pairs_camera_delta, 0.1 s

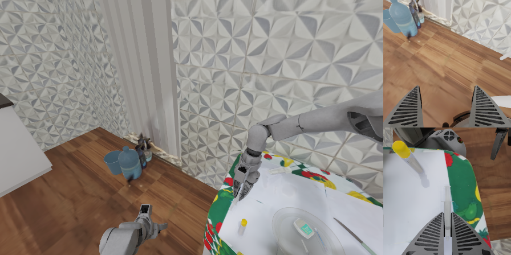R 217 321 720, -13 91 39, -76 -35 55, 14. L -190 499 788, 3 45 89, 100 -1 -2, 119. Base. Camera 692, 0 -84 -54

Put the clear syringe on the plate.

R: position x=-1 y=-11 z=-6 rotation rx=-0.1 ry=+0.1 rz=+0.1 grip=-14 | L: position x=+0 y=+0 z=+0 | base forward=+0 left=+0 turn_left=+0.0
